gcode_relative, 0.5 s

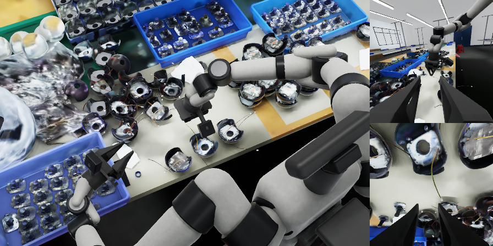R 455 -56 97, 16 -3 -99, 17 98 -1, 34. L 414 198 217, 12 -98 15, -99 -14 -10, 35. Camera -141 409 1282, 42 -31 -85, -59 -80 0

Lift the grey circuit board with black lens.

T1 G91 G1 X43.3 Y-56.2 Z0.2 A-0.7 B-4.6 C-10.1 S35.9
T2 G91 G1 X0.0 Y0.0 Z0.0 A0.0 B0.0 C0.0 S36.2
